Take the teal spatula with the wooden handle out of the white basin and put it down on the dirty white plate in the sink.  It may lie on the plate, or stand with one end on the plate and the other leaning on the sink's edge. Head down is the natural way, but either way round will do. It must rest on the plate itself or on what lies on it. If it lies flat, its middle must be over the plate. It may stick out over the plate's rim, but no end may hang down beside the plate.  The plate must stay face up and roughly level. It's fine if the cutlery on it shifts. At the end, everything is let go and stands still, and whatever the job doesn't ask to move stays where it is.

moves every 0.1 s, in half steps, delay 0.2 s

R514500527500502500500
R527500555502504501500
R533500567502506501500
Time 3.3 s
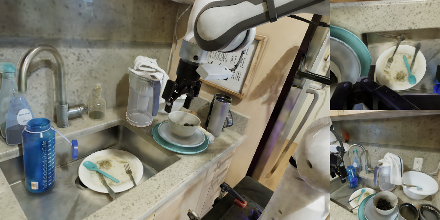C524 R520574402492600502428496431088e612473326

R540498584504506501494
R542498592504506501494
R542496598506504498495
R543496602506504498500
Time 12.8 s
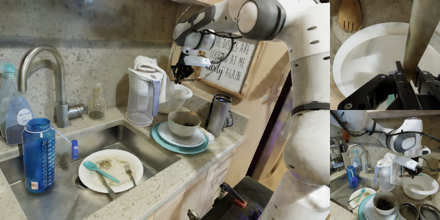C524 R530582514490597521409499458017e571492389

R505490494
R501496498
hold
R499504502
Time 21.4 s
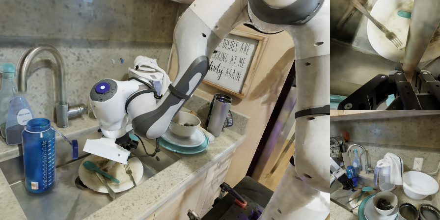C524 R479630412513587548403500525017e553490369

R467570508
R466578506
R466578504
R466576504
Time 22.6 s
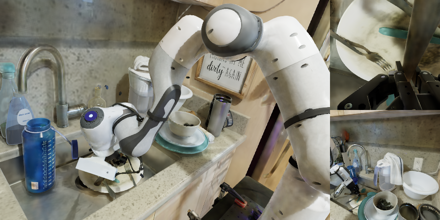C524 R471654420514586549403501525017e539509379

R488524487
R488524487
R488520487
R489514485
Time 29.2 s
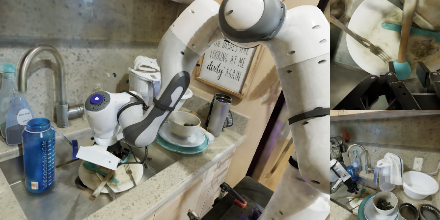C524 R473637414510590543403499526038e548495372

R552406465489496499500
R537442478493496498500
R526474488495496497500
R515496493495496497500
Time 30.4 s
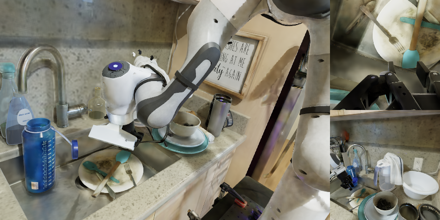C524 R482621408510592537403501524038e562482364

hold
R499500502
R499500502
hold
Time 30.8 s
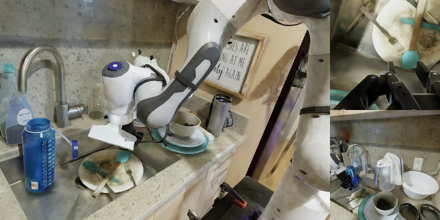C524 R481620408509592537403500524038e562482364

hold
hold
hold
hold
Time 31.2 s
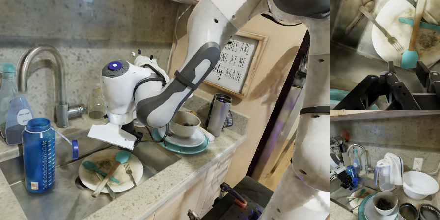C524 R481620408509592537403500524038e562482364

hold
hold
hold
hold
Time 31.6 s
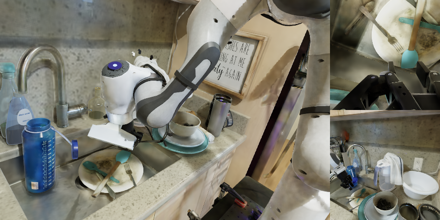C524 R481620408509592537403500524038e562482364

hold
hold
hold
hold
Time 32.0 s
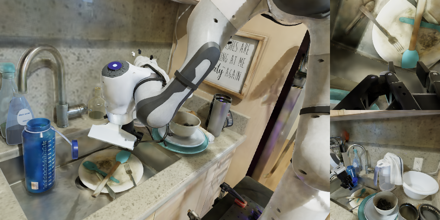C524 R481620408510592537403500524038e562482364

done
